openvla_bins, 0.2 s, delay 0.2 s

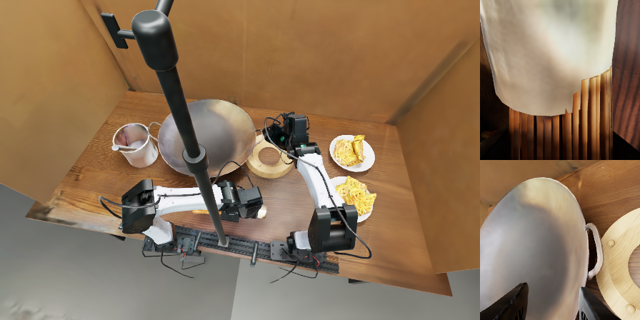R 111 -105 901, -45 -31 84, 77 34 54, 34. L -29 187 898, -1 22 98, -14 97 -22, 54. Camera 984, 0 -51 -86

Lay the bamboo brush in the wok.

128 128 128 128 128 128 87 129 116 108 128 131 132 37
